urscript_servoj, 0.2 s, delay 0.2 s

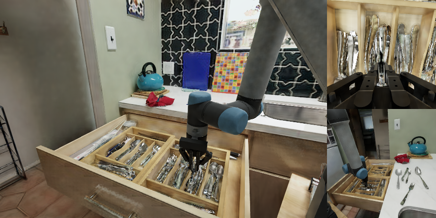R joints -189 -54 137 -173 -90 -123, 416 72 -127, 1 0 -100, 91 41 1, 9. Camera 131 525 301, 67 -67 -33, -71 -71 -1
servoj([-3.2943, -0.9373, 2.3874, -3.0264, -1.5716, -2.1495])
rq_move(227)

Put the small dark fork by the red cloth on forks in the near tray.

servoj([-3.2992, -0.9156, 2.3873, -3.0401, -1.5663, -2.1694])
rq_move(255)
